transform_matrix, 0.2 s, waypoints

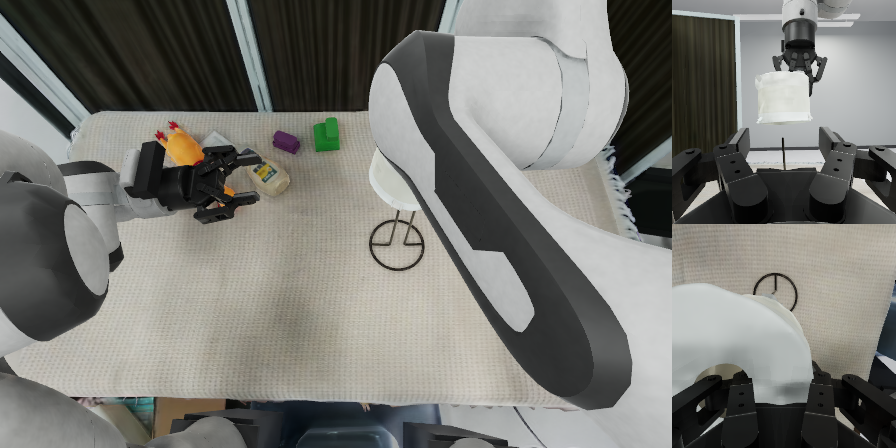R 428 -90 377, 2 11 -99, -99 -11 -3, 31. L 443 175 311, 10 -97 21, -100 -10 0, 62. Camera 123 5 866, 40 4 -91, 7 -100 -2
right matrix: 0.109 -0.994 0.017 0.428 -0.988 -0.107 0.114 -0.090 -0.112 -0.029 -0.993 0.377; gripper: 0.031
left matrix: -0.023 -0.995 0.096 0.443 0.205 -0.099 -0.974 0.175 0.979 -0.002 0.206 0.311; gripper: 0.062

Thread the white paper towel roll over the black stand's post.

right matrix: 0.109 -0.994 0.030 0.435 -0.994 -0.108 0.025 -0.103 -0.022 -0.033 -0.999 0.374; gripper: 0.000
left matrix: -0.012 -0.995 0.098 0.443 0.175 -0.099 -0.980 0.178 0.985 0.005 0.175 0.310
